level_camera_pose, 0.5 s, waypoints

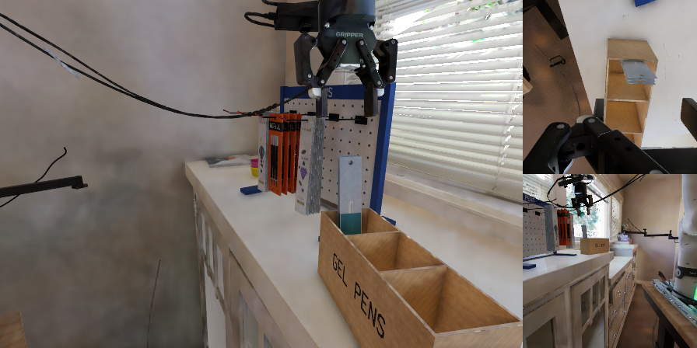R 118 26 401, 3 98 -19, 98 1 21, 70. Camera 272, 0 27 96, 100 0 0
R530507350503598481598501521070

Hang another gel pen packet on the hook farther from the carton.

R532519347503598482599500515070
